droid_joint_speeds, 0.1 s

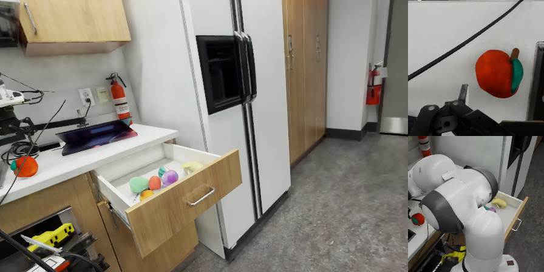R joints 44 7 33 -124 -7 130 -9, 136 532 305, 2 0 -100, -100 0 -2, 88. Camera 185 -437 458, 62 73 -29, 72 -68 -15

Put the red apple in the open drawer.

[0.02, 0.21, -0.03, -0.10, -0.20, 0.28, 0.14, 0.00]
